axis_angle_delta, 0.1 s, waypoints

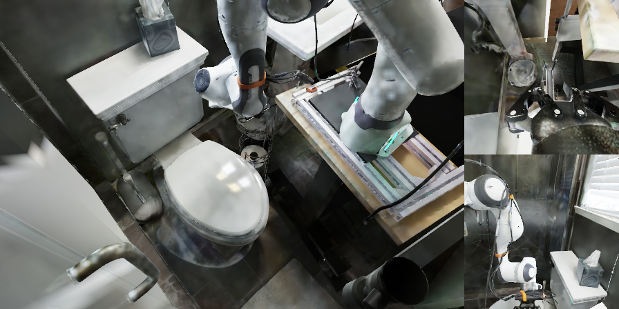R 155 -338 291, -63 -6 -77, -10 99 1, 54. Camera 601 274 1161, -26 -46 -85, -87 48 0

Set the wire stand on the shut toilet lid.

position: -2.0 -0.7 -1.9; rotation: -0.41 0.27 0.87 1.5; gripper: 5.5
